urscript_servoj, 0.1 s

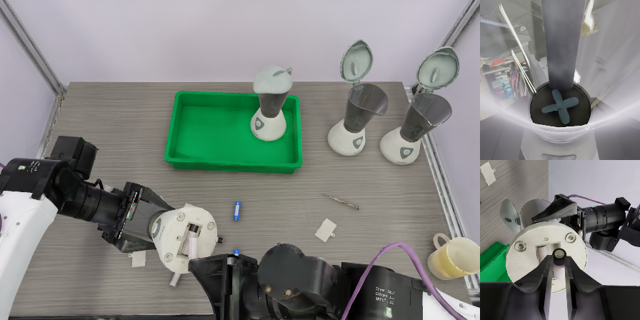R joints 75 70 76 -36 -9 -101, 109 63 331, 7 87 -49, -7 49 87, 13. L joints -5 79 75 -83 48 -69, 204 140 254, -3 -74 -67, 89 -32 32, 61. Camera -3 7 850, 50 -1 -86, -1 -100 1
servoj([1.3023, 1.2154, 1.3223, -0.6308, -0.1618, -1.7712]) # right
rq_move(217) # right
servoj([-0.0830, 1.3802, 1.3142, -1.4408, 0.8310, -1.2045]) # left
rq_move(80) # left

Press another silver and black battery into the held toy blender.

servoj([1.2980, 1.2341, 1.3005, -0.5952, -0.1379, -1.7516]) # right
rq_move(255) # right
rq_move(194) # left
